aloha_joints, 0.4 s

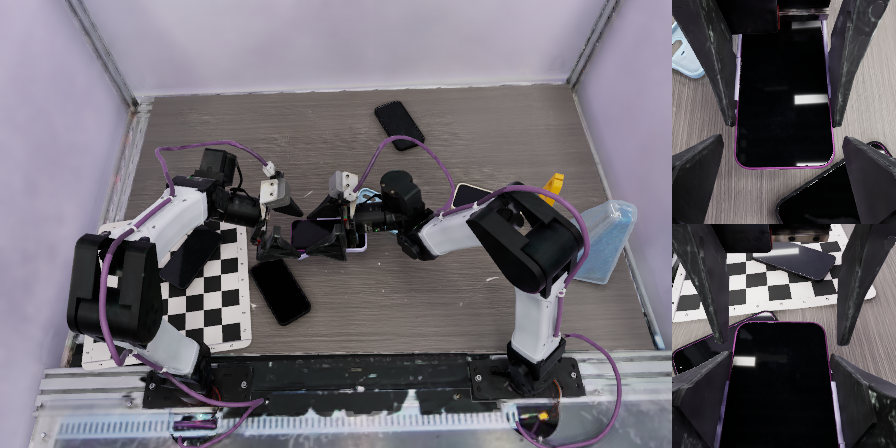R joints 40 109 47 52 -50 -5, 265 84 114, 0 99 -10, 100 0 -5, 75. L joints -11 88 54 -36 64 65, 265 113 119, -3 -91 -41, -100 1 4, 89. Camera -202 12 948, 50 3 -86, -2 -100 -4
[-0.191, 1.534, 0.950, -0.627, 1.119, 1.142, 0.99, 0.694, 1.895, 0.828, 0.904, -0.871, -0.080, 0.83]

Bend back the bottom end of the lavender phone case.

[-0.235, 1.502, 1.029, -0.739, 0.989, 1.135, 0.99, 0.700, 1.853, 0.849, 0.805, -0.859, -0.135, 0.72]
